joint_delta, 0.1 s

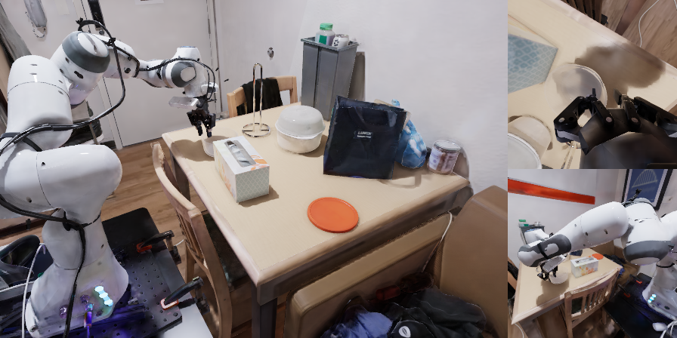R joints 80 62 -52 -78 42 114 1, 525 485 63, 3 -14 -99, -38 91 -14, 46. Camera 69 -610 698, 44 69 -57, 84 -54 0

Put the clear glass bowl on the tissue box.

R490516508510511518497460
